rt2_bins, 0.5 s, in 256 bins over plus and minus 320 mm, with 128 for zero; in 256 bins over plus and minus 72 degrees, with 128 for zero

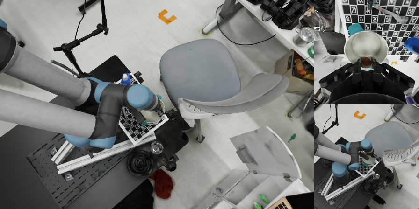R 301 -67 247, 23 2 -97, -2 100 1, 30. Camera 157 -263 1160, 16 21 -97, 79 -61 0

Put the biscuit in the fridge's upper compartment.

0 124 128 150 128 128 128 196
